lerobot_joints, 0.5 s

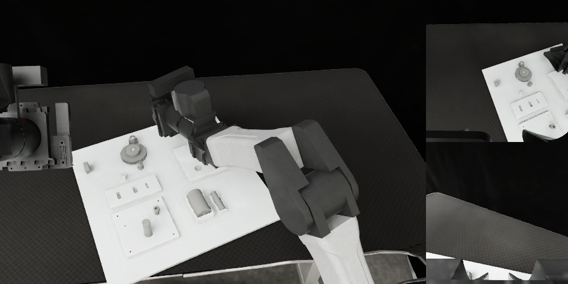R joints 30 134 95 25 -3 -2, 571 79 94, 82 52 -23, 54 -84 3, 26. L joints 1 73 71 -41 1 1, 341 255 213, 74 0 -68, -1 -100 0, 74. Camera -114 1 711, 69 -4 -72, -6 -100 0
{"right_j1.pos": 29.5, "right_j2.pos": 133.5, "right_j3.pos": 95.4, "right_j4.pos": 24.8, "right_j5.pos": -2.9, "right_j6.pos": -2.3, "right_grip.pos": 36, "left_j1.pos": 0.9, "left_j2.pos": 73.2, "left_j3.pos": 71.3, "left_j4.pos": -40.6, "left_j5.pos": 0.6, "left_j6.pos": 1.1, "left_grip.pos": 100}

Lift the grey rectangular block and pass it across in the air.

{"right_j1.pos": 24.0, "right_j2.pos": 127.3, "right_j3.pos": 82.6, "right_j4.pos": 33.0, "right_j5.pos": -4.4, "right_j6.pos": -1.8, "right_grip.pos": 36, "left_j1.pos": 0.9, "left_j2.pos": 73.2, "left_j3.pos": 71.3, "left_j4.pos": -40.6, "left_j5.pos": 0.6, "left_j6.pos": 1.1, "left_grip.pos": 100}
